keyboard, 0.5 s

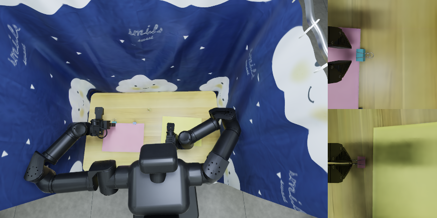R 33 1234 72, 0 98 -22, 100 -1 -5, 3. L -396 1198 253, 0 98 21, 100 0 0, 24. Camera 1273, -1 96 29, 100 1 0

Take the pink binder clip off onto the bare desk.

R> w2 z27 L> x2
